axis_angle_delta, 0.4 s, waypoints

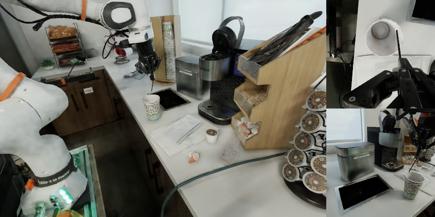R 448 165 230, 8 -1 -100, 99 13 8, 2. Camera 189 -540 487, 34 80 -49, 90 -44 -9

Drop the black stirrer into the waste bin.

position: 6.3 5.5 -0.5; rotation: 0.26 -0.40 0.88 5.7; gripper: 0.0
